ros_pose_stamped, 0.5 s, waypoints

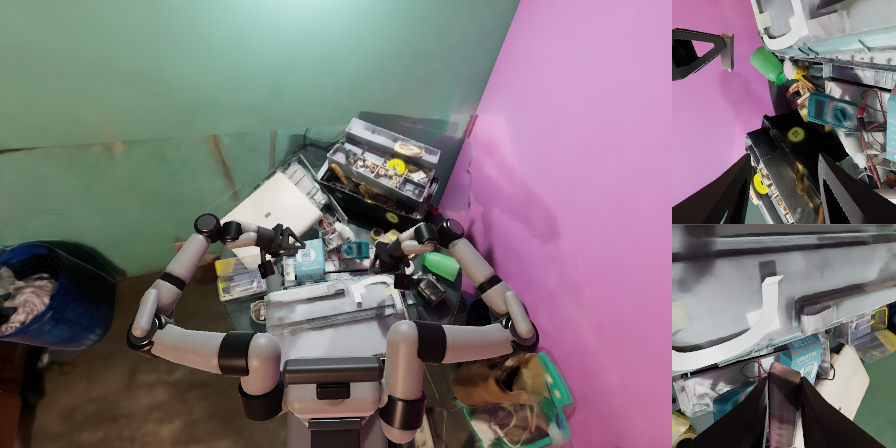R 327 -126 267, -13 54 -83, -6 84 55, 19. L 380 95 313, 0 -82 -58, 8 58 -81, 42. Camera -128 -7 1247, 53 -1 -85, -3 -100 -1
right_pose: {position: {x: 0.3267, y: -0.1265, z: 0.2674}, orientation: {x: 0.046, y: -0.957, z: -0.283, w: 0.054}}
right_gripper: {position: 0.0192}
left_pose: {position: {x: 0.3801, y: 0.0949, z: 0.3134}, orientation: {x: 0.036, y: 0.888, z: -0.458, w: 0.020}}
left_gripper: {position: 0.0418}

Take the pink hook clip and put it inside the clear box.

right_pose: {position: {x: 0.3485, y: -0.0046, z: 0.2638}, orientation: {x: 0.253, y: -0.934, z: -0.251, w: -0.002}}
right_gripper: {position: 0.0127}
left_pose: {position: {x: 0.3744, y: 0.0638, z: 0.3011}, orientation: {x: 0.035, y: 0.888, z: -0.459, w: 0.017}}
left_gripper: {position: 0.0412}
